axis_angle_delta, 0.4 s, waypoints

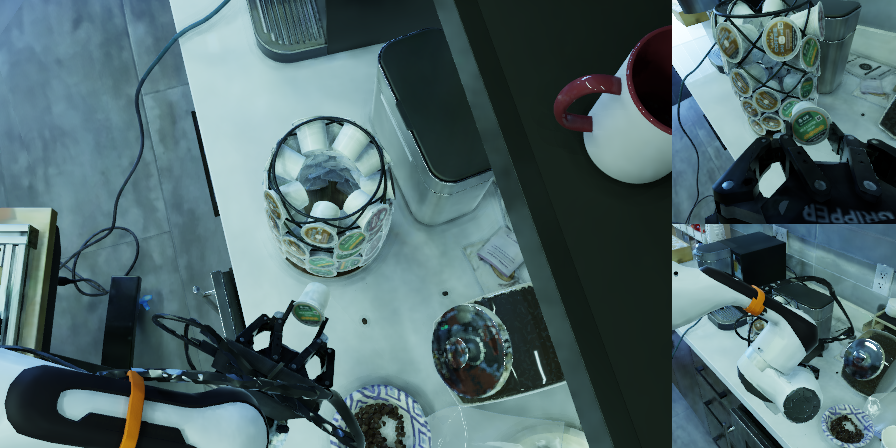R 587 55 181, 33 81 -49, 89 -44 -12, 47. Camera 628 -86 1157, 0 27 -96, 100 0 0

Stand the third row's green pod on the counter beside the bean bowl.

position: 0.0 -3.9 -2.3; rotation: -0.70 0.56 -0.44 29.8; gripper: 3.7
